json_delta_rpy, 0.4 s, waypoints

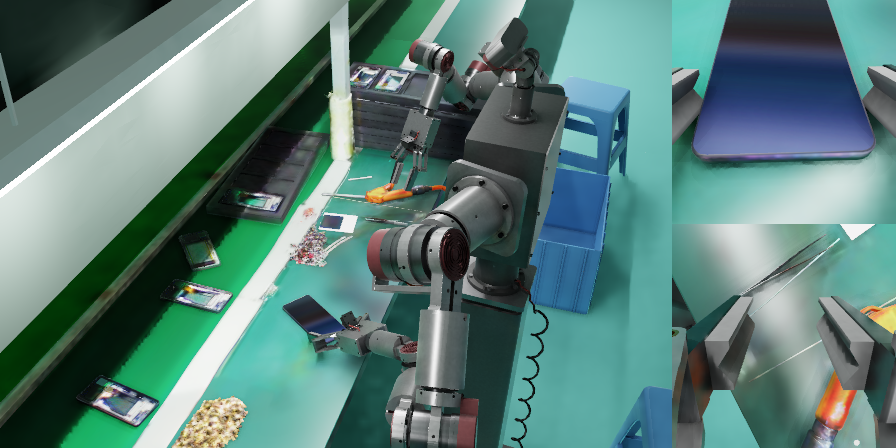R 276 -294 102, 18 38 -91, 91 -42 0, 39. L 283 237 9, 74 -48 -47, -54 -84 1, 81. Camera -254 1518 1251, 31 -77 -56, -93 -37 0

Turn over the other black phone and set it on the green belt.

{"right": {"position": {"x": 0.0, "y": 0.1, "z": 0.0}, "rotation": {"roll": 0.0, "pitch": -0.1, "yaw": 0.1}, "grip": 0.48}, "left": {"position": {"x": 1.1, "y": 1.1, "z": 0.1}, "rotation": {"roll": 0.4, "pitch": -0.5, "yaw": -0.4}, "grip": 1.00}}
